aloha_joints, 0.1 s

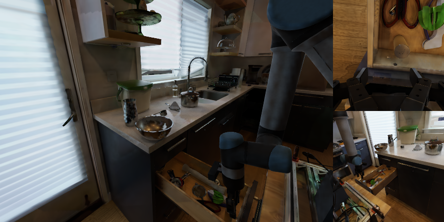R joints -177 -49 142 -171 -90 -3, 296 151 -162, -21 0 -98, 10 -99 -2, 67. Camera 255 604 367, 62 -70 -34, -75 -66 1
[-3.091, -0.862, 2.484, -2.981, -1.563, -0.056, 0.78]

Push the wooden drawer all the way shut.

[-3.008, -0.940, 2.546, -2.920, -1.535, 0.118, 0.79]
